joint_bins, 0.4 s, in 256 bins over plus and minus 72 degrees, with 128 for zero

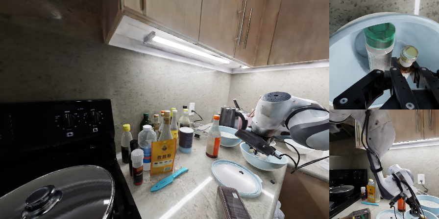R joints -35 18 7 -128 -61 157 127, 527 -295 70, 16 -44 -89, 97 -10 22, 21. Camera 378 394 393, 81 -54 -21, -55 -84 3

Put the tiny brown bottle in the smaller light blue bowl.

129 131 127 130 125 128 131 0
